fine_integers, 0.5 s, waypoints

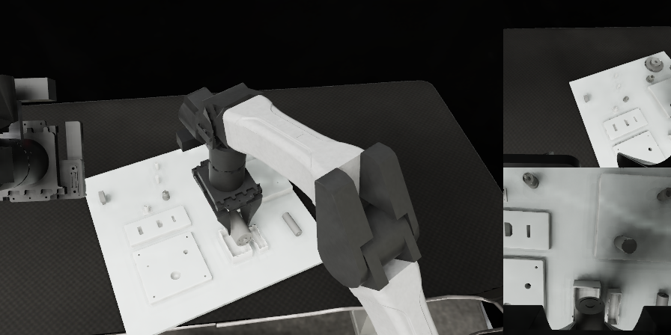R 367 -4 69, 14 6 -99, 42 -91 1, 29. L 341 255 213, 74 0 -68, 0 -100 0, 74. Camera -114 1 711, 69 -4 -72, -6 -100 0
36702,-420,6873,-30332,-6680,-2347,2939,34081,25462,21304,-28755,92,-12624,7400

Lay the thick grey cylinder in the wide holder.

36377,-260,6281,-30489,-6423,-2286,1804,34074,25461,21275,-28769,88,-12594,7400
